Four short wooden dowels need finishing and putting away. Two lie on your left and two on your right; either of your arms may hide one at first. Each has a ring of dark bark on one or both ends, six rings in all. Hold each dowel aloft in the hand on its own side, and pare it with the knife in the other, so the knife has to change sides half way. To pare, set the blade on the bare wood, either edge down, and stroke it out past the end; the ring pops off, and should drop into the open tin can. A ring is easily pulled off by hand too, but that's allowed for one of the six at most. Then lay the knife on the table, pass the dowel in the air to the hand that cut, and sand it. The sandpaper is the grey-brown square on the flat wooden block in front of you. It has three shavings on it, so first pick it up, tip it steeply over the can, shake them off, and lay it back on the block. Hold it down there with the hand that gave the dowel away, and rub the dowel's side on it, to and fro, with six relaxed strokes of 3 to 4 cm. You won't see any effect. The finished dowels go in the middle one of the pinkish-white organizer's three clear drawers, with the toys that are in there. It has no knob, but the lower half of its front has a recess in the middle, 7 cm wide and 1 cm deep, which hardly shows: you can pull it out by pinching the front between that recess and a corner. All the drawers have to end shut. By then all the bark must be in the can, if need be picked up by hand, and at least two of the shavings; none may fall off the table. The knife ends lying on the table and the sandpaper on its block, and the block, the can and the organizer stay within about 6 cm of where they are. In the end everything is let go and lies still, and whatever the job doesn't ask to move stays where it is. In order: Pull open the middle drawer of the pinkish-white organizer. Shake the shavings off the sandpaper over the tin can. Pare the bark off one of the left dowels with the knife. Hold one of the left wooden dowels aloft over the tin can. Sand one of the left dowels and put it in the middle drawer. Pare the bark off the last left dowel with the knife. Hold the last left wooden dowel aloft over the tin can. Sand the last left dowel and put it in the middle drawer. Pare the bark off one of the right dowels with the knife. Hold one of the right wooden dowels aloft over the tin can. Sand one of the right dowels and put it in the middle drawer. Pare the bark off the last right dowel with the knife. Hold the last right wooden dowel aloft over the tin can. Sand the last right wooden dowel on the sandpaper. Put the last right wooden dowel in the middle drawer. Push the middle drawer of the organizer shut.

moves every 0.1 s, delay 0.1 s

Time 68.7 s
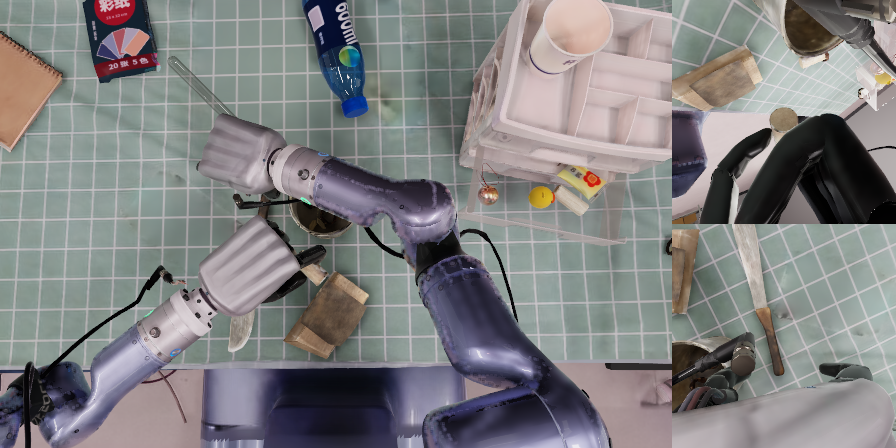C583 R467668288484596476411496545067e535588225 L492664256569571484562453563021e400597213

R538472507483514514500 L505500504
R546487489479512516500
R549494479479510516500
R547501467477509517500
R544501461478508518500
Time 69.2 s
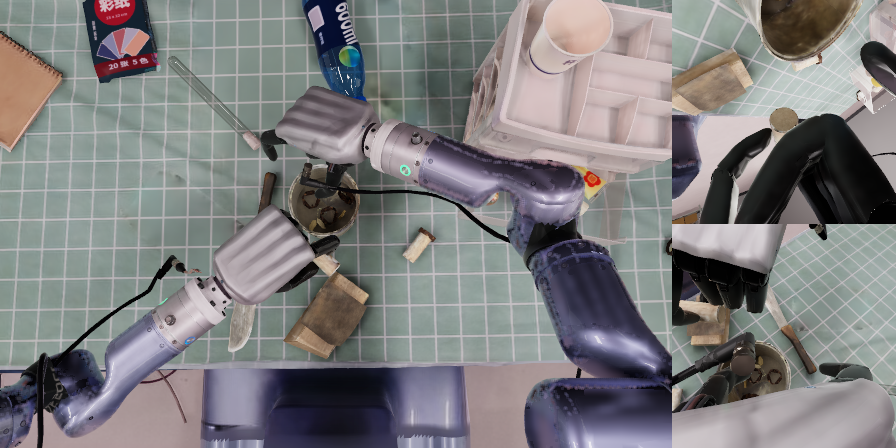C583 R490661282453573450424495565067e551585227 L493663257569571484562453562021e402597215

R530498458479507518500
R517495458479506518500
R502492466483504516500
R497493473487503512500
R495493487493502507500
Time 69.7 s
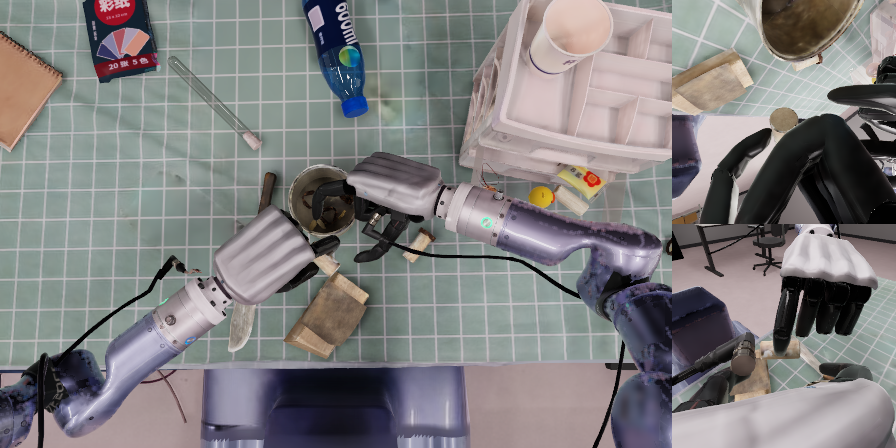C583 R498660262433538436431500572067e564588224 L493663257569571484562453563021e402597215

R498496497498501502500
R499497502
R499499501
R499499501
R499499502
